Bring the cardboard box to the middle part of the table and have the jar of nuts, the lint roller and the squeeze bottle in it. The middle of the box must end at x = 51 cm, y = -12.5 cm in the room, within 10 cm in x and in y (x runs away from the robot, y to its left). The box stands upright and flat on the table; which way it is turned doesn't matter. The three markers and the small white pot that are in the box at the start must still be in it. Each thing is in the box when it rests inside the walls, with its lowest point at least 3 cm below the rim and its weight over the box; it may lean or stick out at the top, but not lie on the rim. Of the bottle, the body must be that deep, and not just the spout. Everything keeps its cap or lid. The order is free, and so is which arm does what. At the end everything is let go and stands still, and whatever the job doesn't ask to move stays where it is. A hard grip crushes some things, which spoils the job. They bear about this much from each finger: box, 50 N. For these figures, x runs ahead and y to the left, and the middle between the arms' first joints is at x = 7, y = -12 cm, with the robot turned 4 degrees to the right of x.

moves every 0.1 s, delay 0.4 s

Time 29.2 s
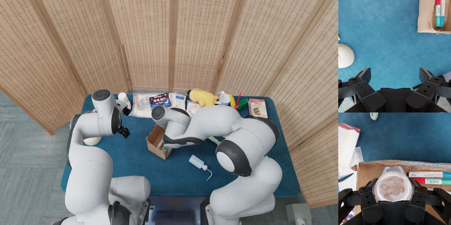C558 R512777390526593525455534418052e562645311 L437740364500600500586500449085e454648248

R490515505
R490515505
R490516505
R490514506
R490512506
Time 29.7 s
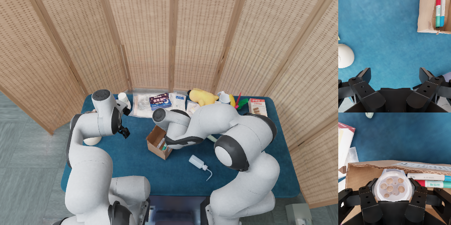C558 R513781390526593524455534418052e562647314 L437740364500600500586500450085e454648248

R490509506e493506509
R489507506e494505508
R489506505
R488505504
R490505504
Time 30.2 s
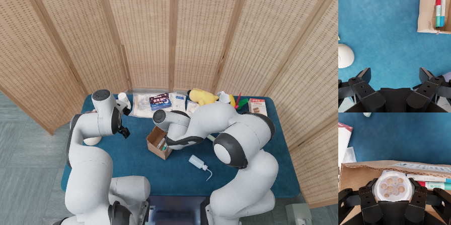C558 R513784390526593524455534418052e562648316 L437740364500600500586500450085e454648248

R494505503
R497504502
R499502501
hold
hold
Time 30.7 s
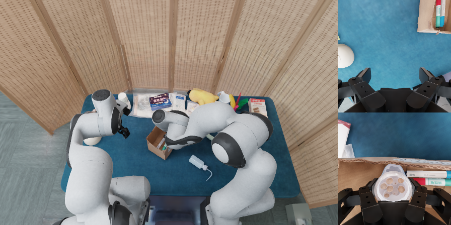C558 R511785391524594525453534418052e561649317 L437740364500600500586500450085e454648248

hold
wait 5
R501499500501500500517
R501500500501500499517
R501500500501499499517
R501500500500499499512
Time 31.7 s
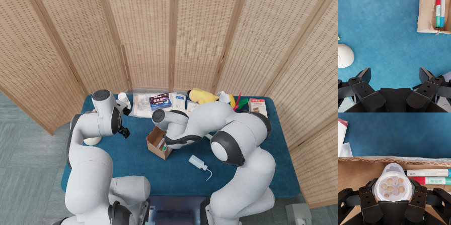C558 R510786392524594524453533418052e560649318 L437741364500600500586500450085e454648248

R502493498
R502486497
R501466493
R500448489
R501431486497501498500
